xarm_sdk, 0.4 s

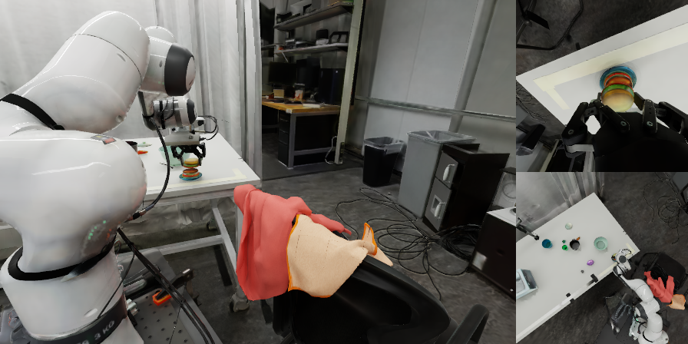R 647 -474 66, 16 -16 -97, 62 79 -3, 74. Camera -387 -27 456, 73 -58 -36, -62 -78 0
arm.set_servo_cartesian([647.1, -473.9, 66.3, -178.4, 13.0, 142.2])
arm.set_gripper_position(706)

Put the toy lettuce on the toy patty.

arm.set_servo_cartesian([643.5, -464.1, 69.9, -180.4, 12.5, 143.5])
arm.set_gripper_position(324)
